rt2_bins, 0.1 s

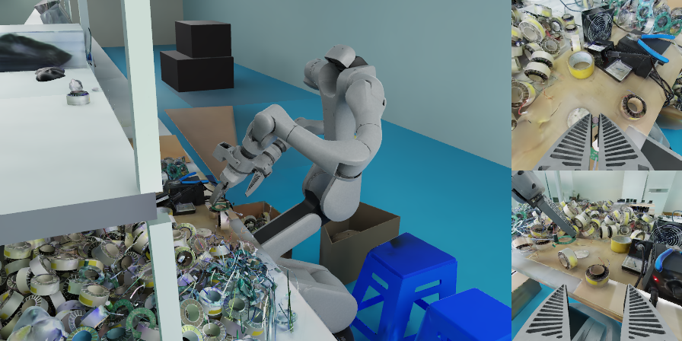R 362 -94 80, 79 38 -47, 44 -90 0, 99. L 498 59 116, 36 -44 -82, -77 -64 1, 10. Camera 912 1626 816, -32 -88 -34, -94 34 0

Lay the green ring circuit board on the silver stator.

0 128 128 128 128 128 128 42 125 115 126 128 128 134 243
